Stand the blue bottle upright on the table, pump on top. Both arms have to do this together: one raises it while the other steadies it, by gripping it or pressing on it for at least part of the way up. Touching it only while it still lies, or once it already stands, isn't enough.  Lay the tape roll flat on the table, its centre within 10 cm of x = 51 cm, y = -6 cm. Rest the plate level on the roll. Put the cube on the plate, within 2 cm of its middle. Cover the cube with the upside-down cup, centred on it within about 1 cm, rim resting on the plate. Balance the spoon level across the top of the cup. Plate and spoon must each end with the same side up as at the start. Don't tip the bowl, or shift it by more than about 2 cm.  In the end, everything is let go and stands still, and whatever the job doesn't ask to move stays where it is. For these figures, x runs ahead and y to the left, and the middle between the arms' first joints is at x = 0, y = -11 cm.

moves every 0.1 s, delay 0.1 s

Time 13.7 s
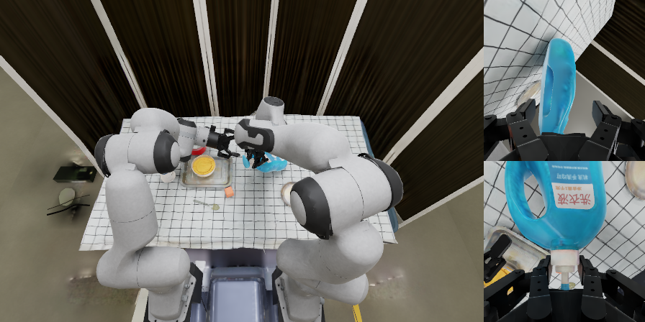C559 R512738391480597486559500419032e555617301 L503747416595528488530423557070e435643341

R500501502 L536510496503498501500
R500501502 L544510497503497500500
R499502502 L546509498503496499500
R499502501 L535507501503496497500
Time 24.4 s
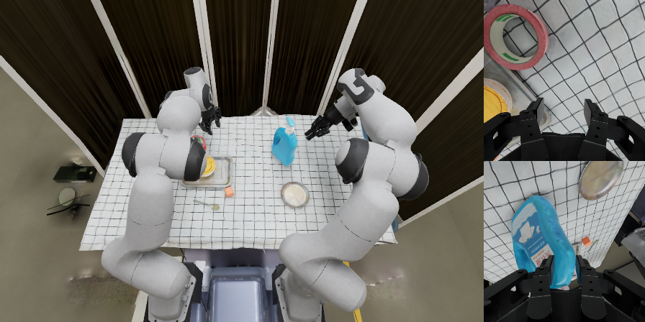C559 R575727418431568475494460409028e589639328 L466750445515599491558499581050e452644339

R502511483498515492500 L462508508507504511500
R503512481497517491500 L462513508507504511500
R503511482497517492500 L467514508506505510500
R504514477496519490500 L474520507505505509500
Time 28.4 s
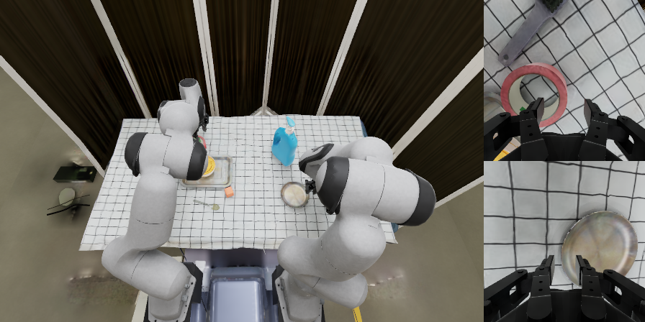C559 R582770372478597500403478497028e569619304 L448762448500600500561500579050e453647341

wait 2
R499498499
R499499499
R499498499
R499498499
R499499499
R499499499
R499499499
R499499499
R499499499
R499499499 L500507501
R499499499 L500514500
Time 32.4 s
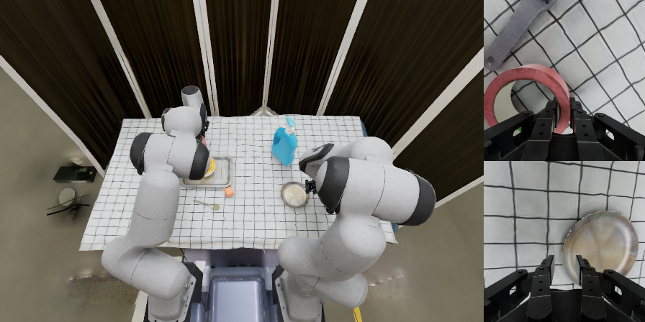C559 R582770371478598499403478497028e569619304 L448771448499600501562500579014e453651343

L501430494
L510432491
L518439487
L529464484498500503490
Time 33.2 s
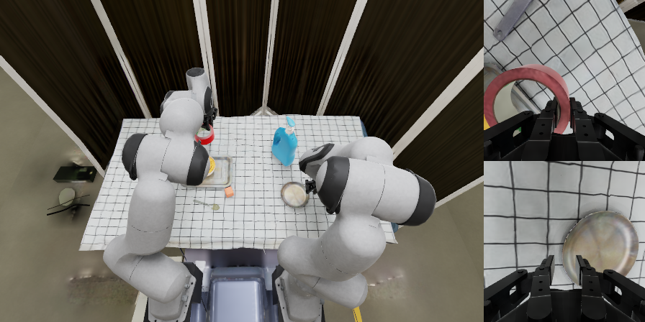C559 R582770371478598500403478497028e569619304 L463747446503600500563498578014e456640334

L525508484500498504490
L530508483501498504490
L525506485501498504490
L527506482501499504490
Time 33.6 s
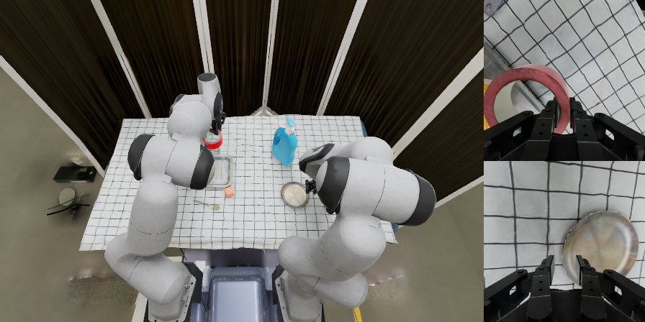C559 R582770371478598500403478497028e569619304 L473750441503600499562499578014e459640333

L527507479501499504490
L530507475501499504490
L524505478501499504490
L525504475501499503490
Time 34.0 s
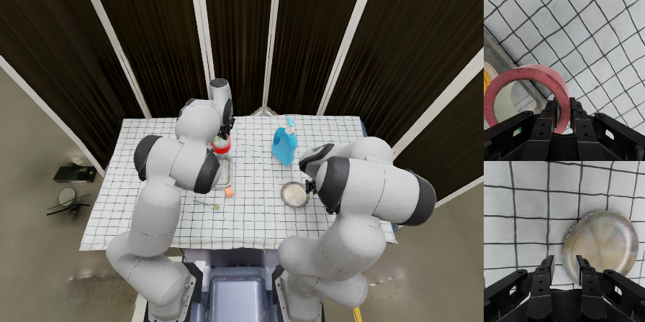C559 R582770371478598500403478497028e569619304 L484754436502600498563500578014e463640331

L526503473502499503490
L528503470502499503490
L523501474502499503490
L524501472501499503490
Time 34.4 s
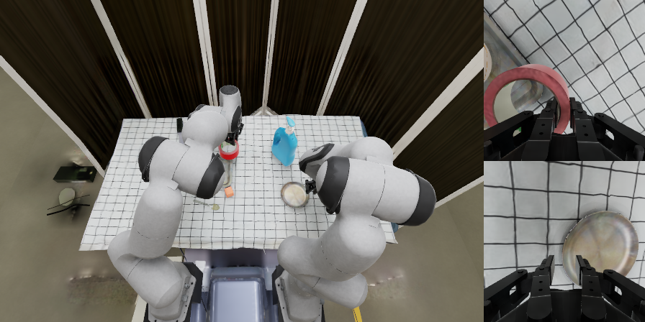C559 R582770371478598499403478497028e569619304 L494757430502600499563500578014e466640328

L525500471501499503490
L526500469502499503490
L521500473502499503490
L518501475502499503490
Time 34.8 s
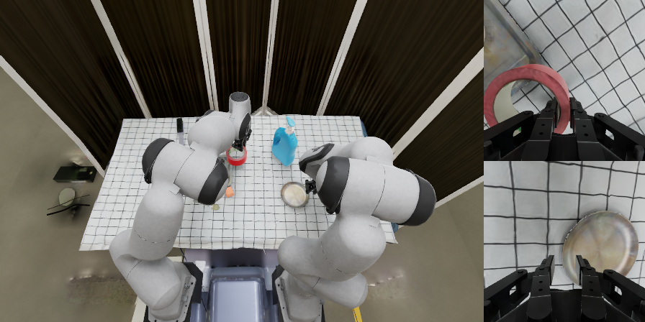C559 R582770371478598499403478497028e569619304 L503759423502600498562500578014e469639325

L514502479502499503490
L510502482502499503490
L508502484502499503490
L505500488502499502490
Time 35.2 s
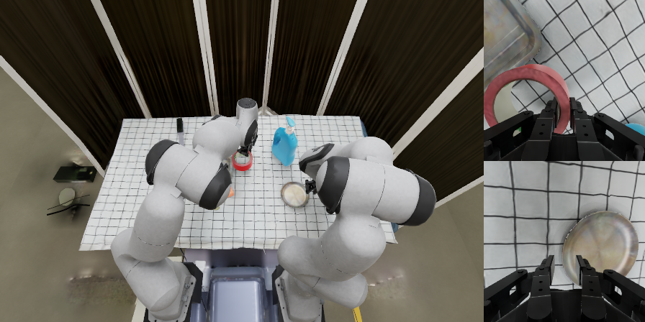C559 R582770371478598499403478497028e569619304 L509761417502600498562500578014e471638323

L502501492502499502490
L499502494
L498504496
L498506496
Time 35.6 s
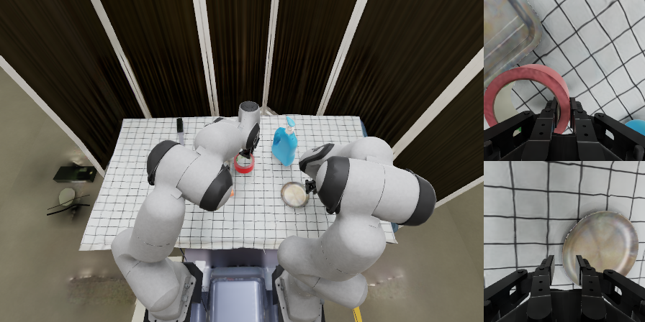C559 R582770371478598499403478497028e569619304 L511762415502600498562500578014e472638322

L499505497
L499506498
L500507499
L500506500
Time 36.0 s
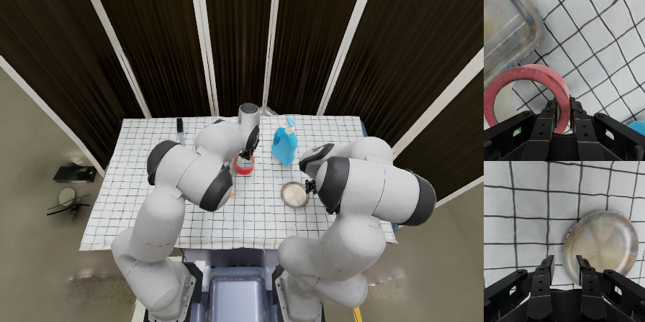C559 R582770371478598499403478497028e569619304 L511764414501600498562500578014e472638322

L500505501
L500504501
L500503501
L500502501
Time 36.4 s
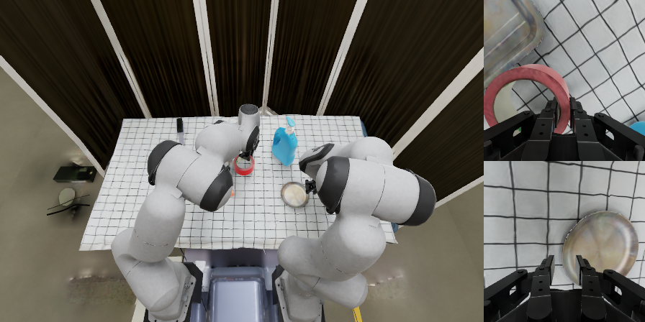C559 R582770371478598499403478497028e569619304 L511764414501600498562500578014e472638322

L500502501
L499502501
L498502502
L497501502
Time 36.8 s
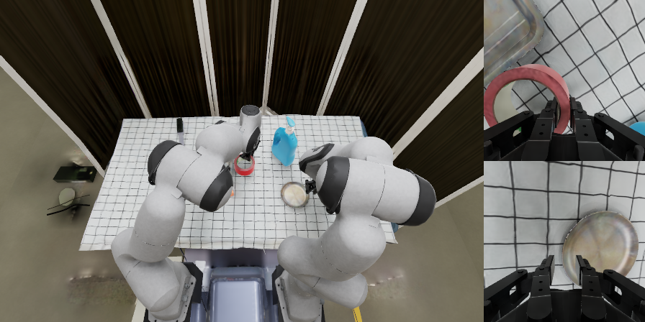C559 R582770371478598499403478497028e569619304 L511765414500600500561500579014e472638322

L497500502
L498500501
hold
hold
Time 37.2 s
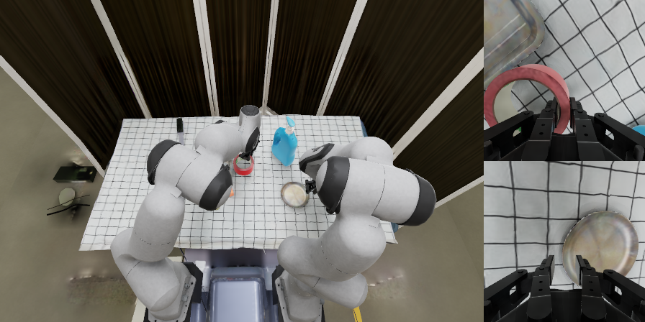C559 R582770371478598499403478497028e569619304 L510765414500600500561500579014e472638323

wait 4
R499504500 L500502500
R498508500 L500505500
R497513500 L500508500
R496517501 L500510500
R497517502 L500512500
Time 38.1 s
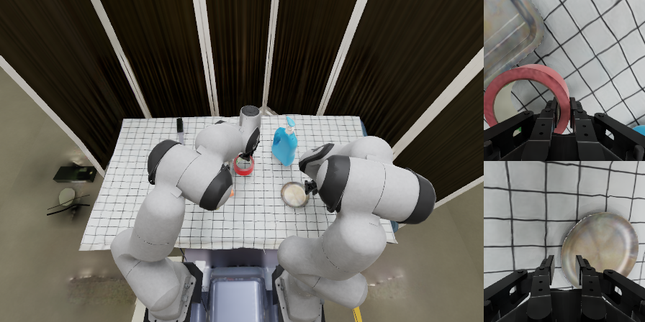C559 R581772371477597499403477498028e570620305 L511766414500600500561500579014e472639323

R498515503 L500512500
R500511503 L500512500
R501507503 L501512500
R501503503 L501511500
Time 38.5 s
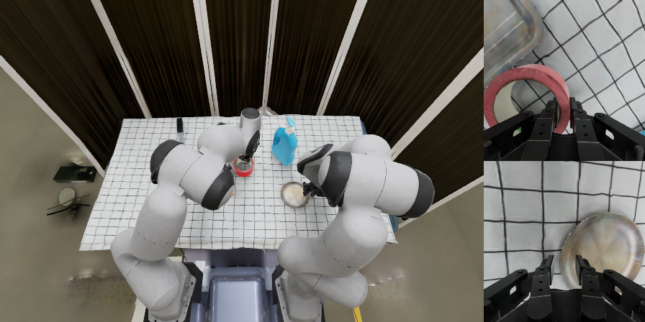C559 R580776371476597498403476498028e572621309 L510769414499600500562501579014e473640324

R501501503 L501511500
R501501503502499498500 L501508500
R501501503502499498500 L501505501
L502503501499500499531
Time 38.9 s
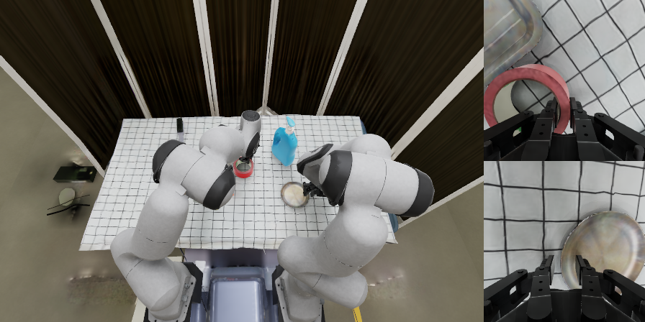C559 R580776371477597499403477498028e572622309 L510772414498600500562501579014e473641325

L502501501499500499531
L502501501499500499531
R499501498 L502501501499500499522
R499500498 L502501501499500499511
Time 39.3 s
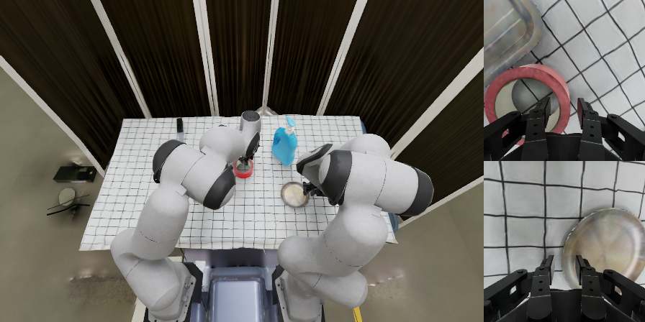C559 R580776372478597500403478497028e572622310 L510772414498600500562501579039e474641325

R500500497 L502501501
R501499497 L502501500
R501499498 L502501500
R502499498 L502502499
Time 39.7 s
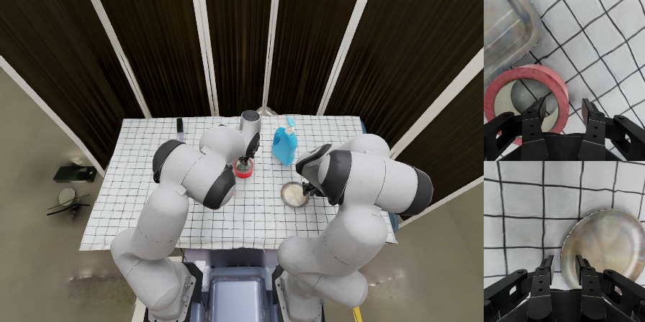C559 R580777372478597499403478497028e572622310 L510772414499600501562500579045e474642325

R502498499 L501502499
R501498499
hold
R500499500500500500472
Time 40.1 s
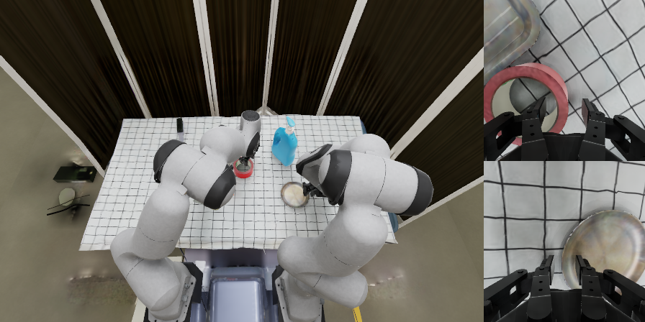C559 R580777372478597499403478497028e572622310 L511772414499600500562501579045e474642325

R500499500500500500472
R500500500500500500474
R500500500500500500489
R500501499500500500492 L500496500
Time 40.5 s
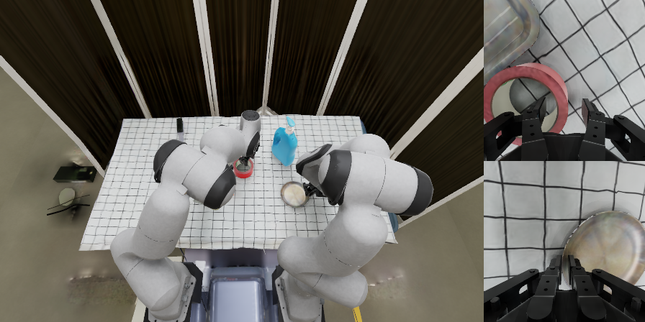C559 R580777372478598499403478497008e572622310 L511772414499600499562501579045e474642325

R500501500500500500492 L500494500
R500500500500500502492 L499486500
R500499500500500504492 L499479499
R500496499499500511492 L496472495500501500500
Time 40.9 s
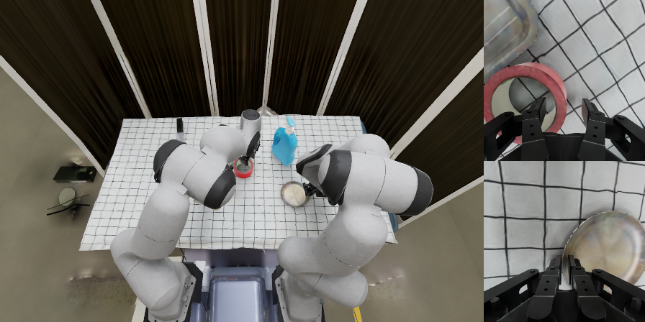C559 R580777372477597500403477497008e573622310 L511772414499600499562501579045e474642325

R501493499499500518492 L493466490501502500500
R503491501499500522492 L485465478501507500500
R506489504500500524492 L477466466501511501500
R506491506500500521493 L473472459501512502500
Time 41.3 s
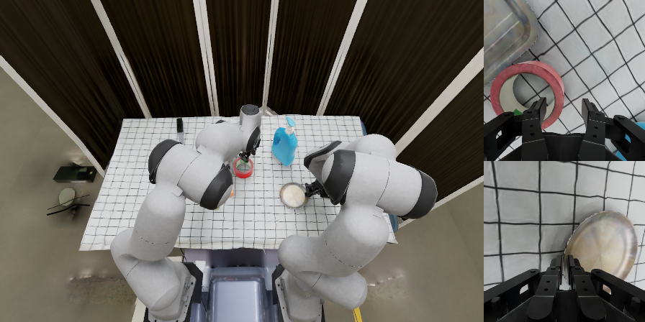C559 R579775370464593499407464497007e575622309 L511765414502600499564500577045e471638323

R504494507500500520494 L469475453501513503519
R503496507499501519494 L468477450502514503519
R501497507499501520495 L467478449502516502519
R502499507499501516496 L472481457503513501507
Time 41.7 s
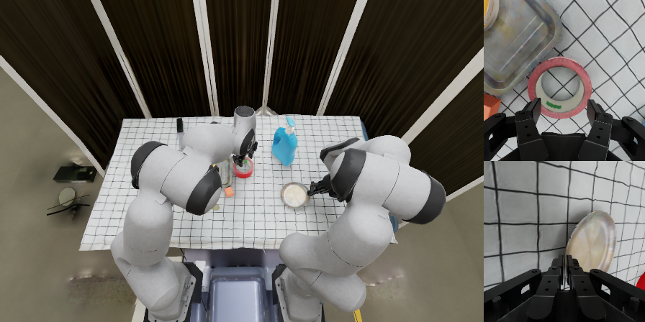C559 R580771370448585499415448497004e579623309 L505759404501600497573501568060e465630316

R498497510500502514496 L472481457503514501500
R494494514500503513496 L471481456504514501500
R489490516500503513496 L470480453504516501500
R491490515500503511496 L475483459504513501500
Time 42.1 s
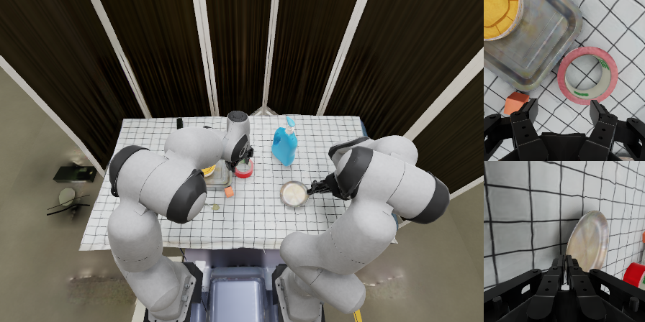C559 R579770371438578500422438499004e583625310 L499755394500600497581502558064e458624309

R484488520500505509496 L475484458504514501500
R476486526500507507496 L474486457504514501500
R468483530500509506496 L473488455504516500500
R463481531499509504496 L476499460504513500500
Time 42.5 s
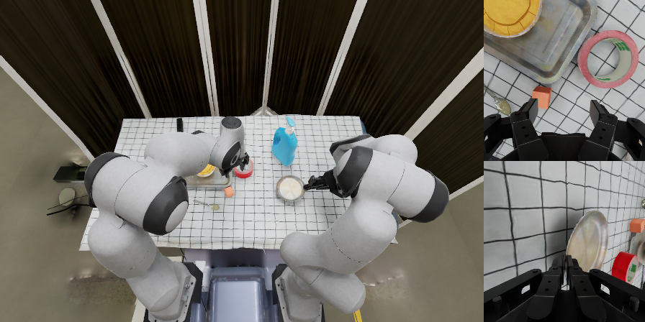C559 R574767376432574504426432502004e583625311 L493751384499600497588502548064e450619301

R461479530498510502496 L480509466504511499500
R461478529497511500496 L484519473503509500500
R469481522497509499496 L488519480503507500500
R468482516497509499496 L492522487503505501500
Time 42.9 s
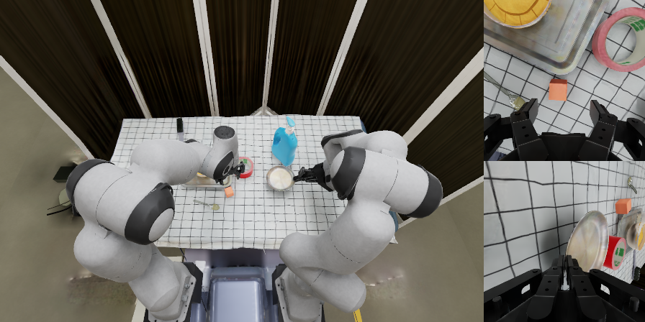C559 R562763385430571510429430508004e579624311 L488753375500600497592501540064e445617297

R466482513498510499496 L496525492503503500500
R462481513498511499496 L498530495503502501500
R468484509497509499496 L499528496
R465485508497509499496 L500524496
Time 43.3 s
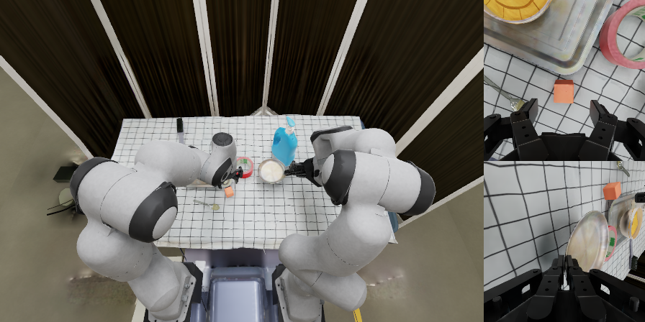C559 R552759391431571516430430513004e573622310 L487759374500600499593501537064e446617298

R463486510497510499496 L502518496
R458487511498512499496 L503514496
R466489508497509499496 L504509496
R464493507497509499496 L504506497
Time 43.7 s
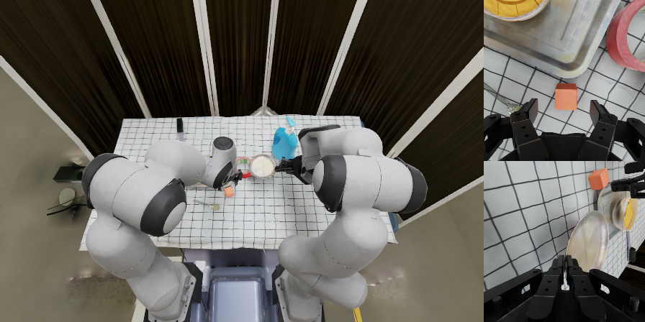C559 R541756394433571522431430520004e568621308 L486763373498600498593502537064e450619301

R463496508498510500496 L504505497
R461498510498511500496 L504504497
R466499507498508500496 L504504497
R470502507498506500496 L504504497
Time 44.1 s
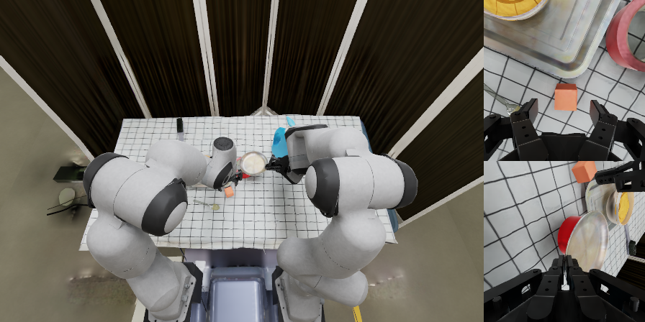C559 R530756396436572527433431526004e564620308 L486764373499600499593502537064e450619302

R475505507498506501496 L503504496
R479507508498506502496 L501504495
R481508509498505502496 L500502496
R485507509499503502496 L499501498
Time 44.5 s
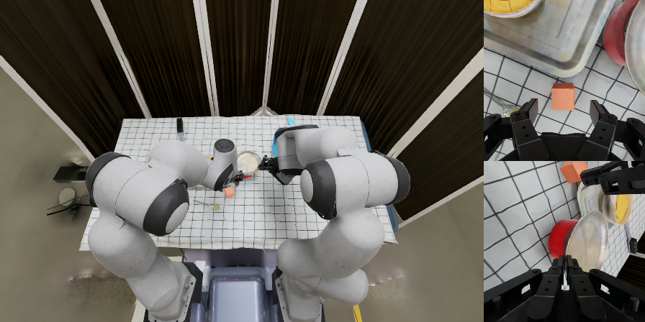C559 R523757396438573530434431530004e561620309 L487765373499600500593501536064e451619302

R489508511
R491509512
R493510512
R493511512
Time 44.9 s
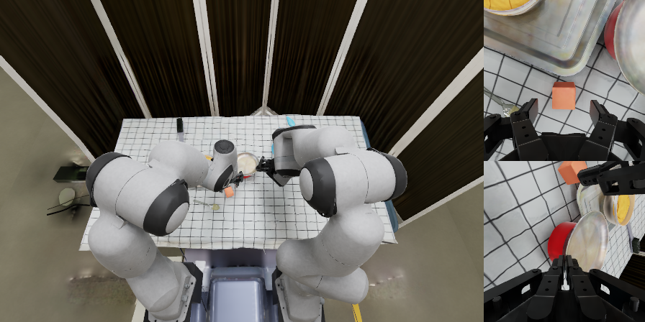C559 R521759396439573531434432532004e561621311 L487765372499600500593501536064e451619302

R493509512
R493508512
R494507512
R494504511
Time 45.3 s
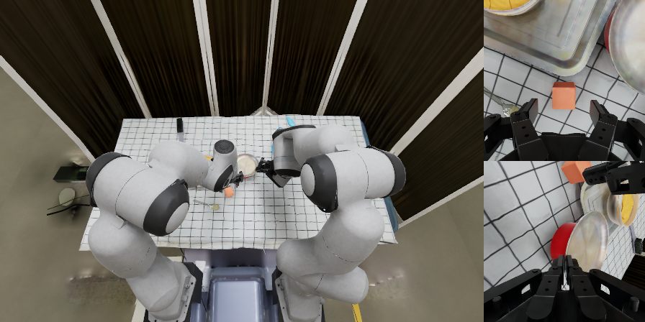C559 R521762396439573530435432532004e562622314 L487765372499600500593501536064e451619302

R495503511
R495501511
R495500511
R495500511
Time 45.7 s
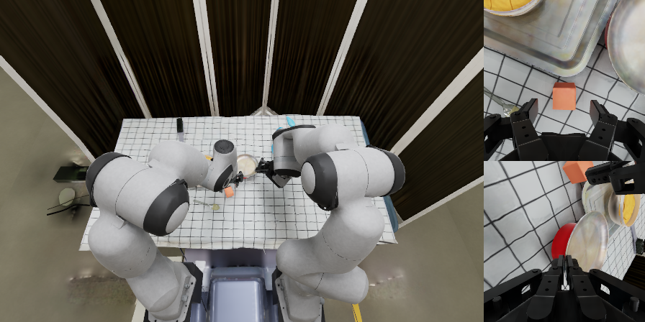C559 R520763396439573530435432532004e563623315 L487765373499600500593501536064e451619302

R495500511
R495500510
R496501507
R498501504
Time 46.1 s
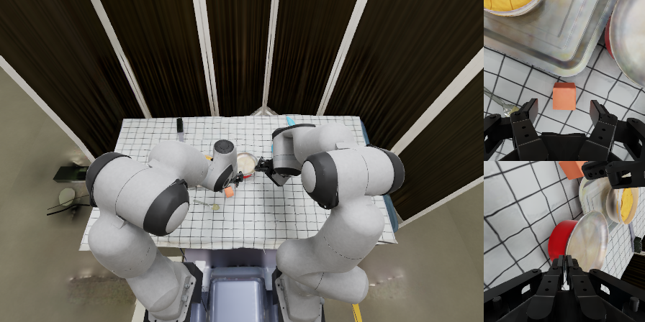C559 R519762398438572531435431532004e563624316 L487765373499600500593501536064e451619302

hold
hold
R501499499
R501498499
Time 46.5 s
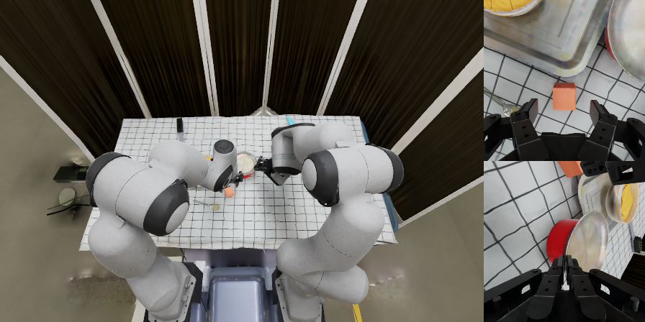C559 R519763399438572531436431532004e564624317 L487765373499600500593501536064e451619302

R501498499
R502498499
R502498499
R502498499
R502498499
R501498499
R501498498
R500498498
R500499498
R500501498501501499496 L499507499
R499503497502501499496 L499515499
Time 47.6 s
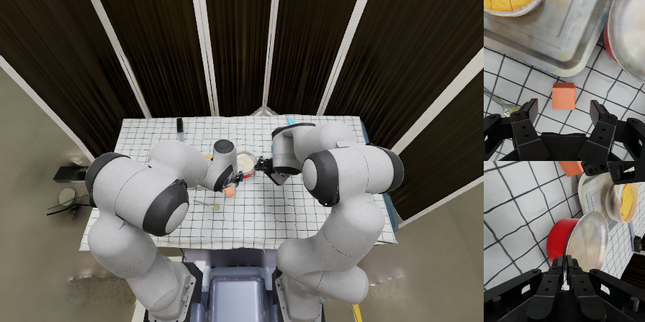C559 R519763399438572531436430532004e564624317 L487765373499600500593501536064e451619302

R499506497503501499496 L499525499
R499508496 L499535500
R499507497 L499536501
R499507498 L499533502
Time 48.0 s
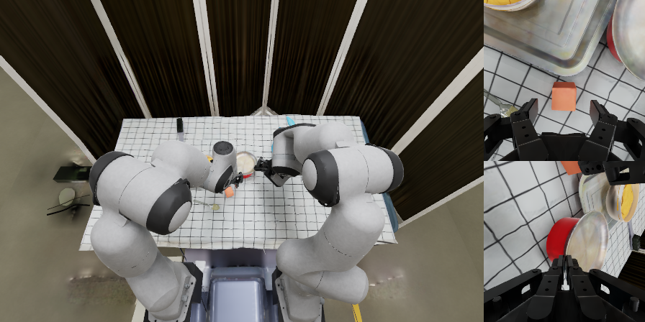C559 R519763399438571534436430530004e564624317 L487768372500600500593500538064e453620303

R499506499500500499516 L499525503
R499506499500500499516 L500516504
R498506499500500499516 L500510506
R498506498499500500505 L501508506
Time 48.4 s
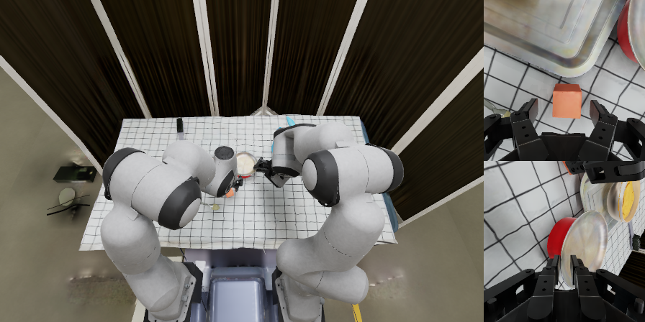C559 R519763399439571535435430530017e564624317 L487773371499600499593501538064e457622306

R498506498 L501508506
R498505498 L501508506
R498505499 L501508505
R498503500 L500507504
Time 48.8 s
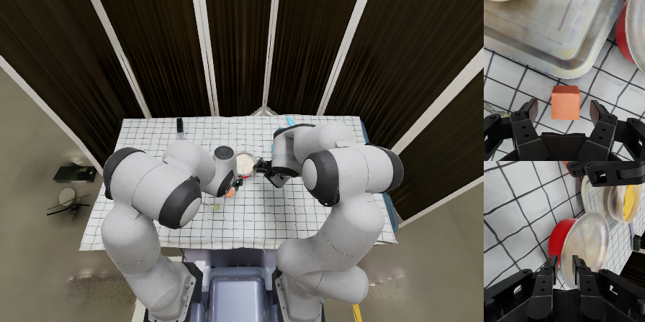C559 R519764398439571534435430530020e564625318 L487774372500600500593500537064e457623307

R499502501 L500505502
R500500502 L501502501
R501499503
R503497503 L501498500
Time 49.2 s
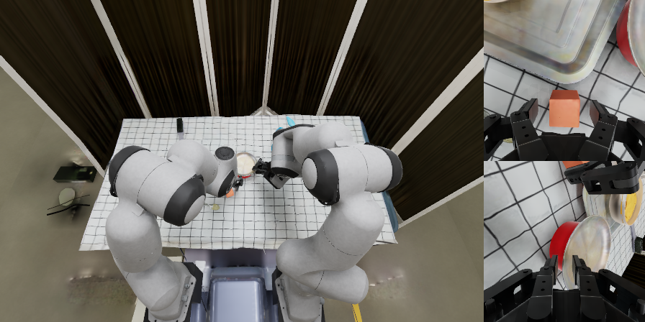C559 R518765397439572534435430530020e564625318 L487776373499600500593501536064e458624309

R505495502 L500498499
R510489497500500499500 L500498499500499499460
R515483492499500498500 L499498499500499499460
R524476483497499494500 L499498499500500499460
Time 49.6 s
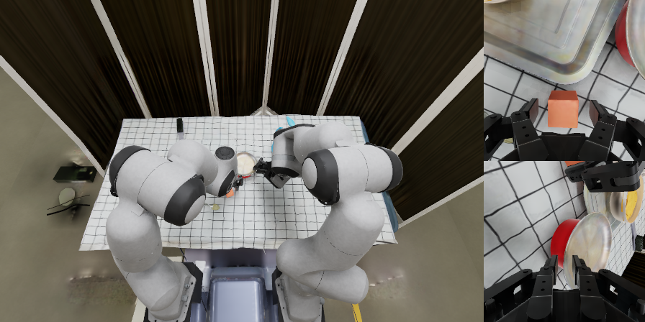C559 R520765398439572534435430531020e564625317 L487776373499600500593501537056e458624309

R532470474494500490500 L499498499500500500460
R531470471493500489500 L499498498500500500466
R534469465492501486540 L500498498500500500474
R536470461491501484540 L500498498500500500474
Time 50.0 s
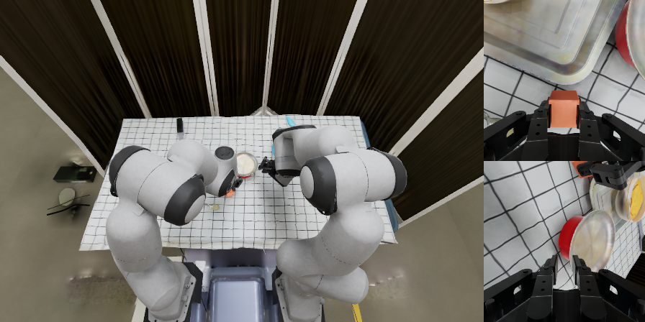C559 R526760396445577530429437532021e561621310 L487776373499600500593501537026e458624309

R538472460490502484540 L500498498500500500474
R540473458489502483540 L500495498
R541473457489502482540 L500493498
R540475457489502483528 L499491498
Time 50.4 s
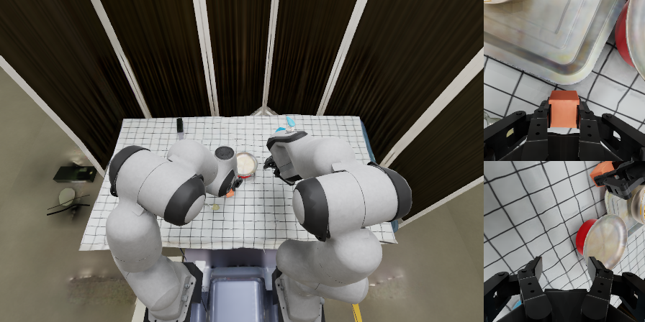C559 R536753389458588524420452536063e555616296 L487776373500600500593500537026e458624309

R541475455488503483516 L499481498
R542476454488503482500 L499472498
R540479457488503483500 L498469498
R533484462490503486500 L501462505
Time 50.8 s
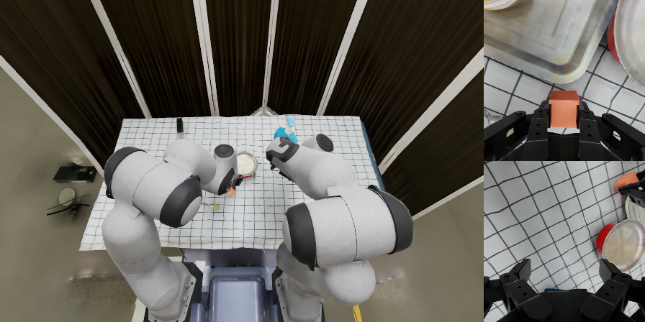C559 R545746381472595516414468539085e549614282 L488772374501600501593499536026e456622307

R527489467492504488500 L505459511
R522493470493504490500 L507460516
R517498475494503492500 L511463525
R514500478494503493500 L514468531500499503490
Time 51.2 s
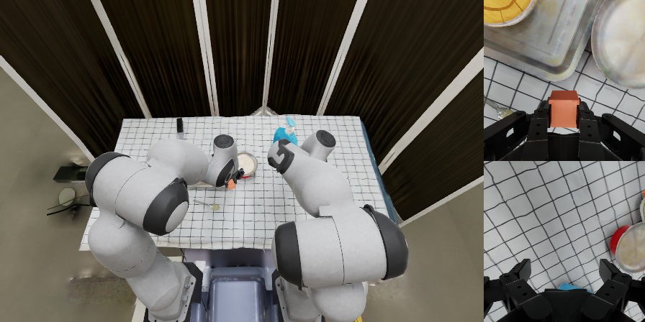C559 R551742376480597512412477541085e544615274 L490761377502600500593498536026e451619302

R512501481495503495500 L515471536500499504490
R511502482495503495500 L511480530499499504490
R511502483495503496500 L511488534499499505490
R511502483495503496500 L512496539499499505490
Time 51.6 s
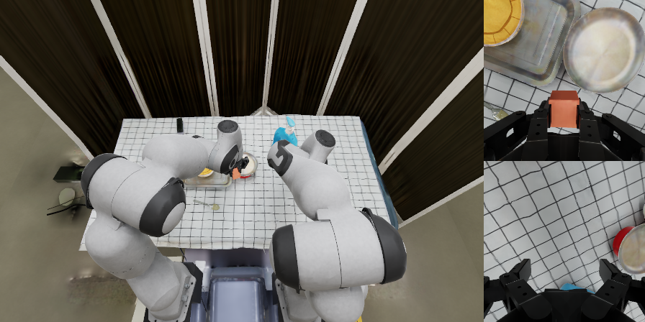C559 R552741375482598511411479541085e543615272 L495751385504600501593496536026e450619302

R509501485497503496500 L515501546499498505490
R506499490498502497500 L511506538499498505490
R503499494 L512513538499498505490
R500499498 L513518535498499504490
